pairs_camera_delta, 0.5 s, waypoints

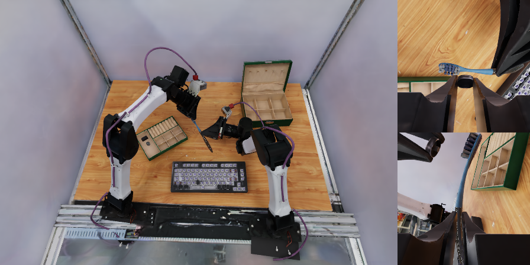R 23 -1 996, -97 -23 12, 7 21 98, 8. L -24 -78 979, 59 28 76, 59 49 -64, 19. Camera 954, -3 -51 -86

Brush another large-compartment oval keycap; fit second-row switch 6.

R: position x=+0 y=+0 z=+0 grip=-8 | L: position x=-3 y=+5 z=+17 rotation rx=+1.0 ry=+0.0 rz=+4.9 grip=-19
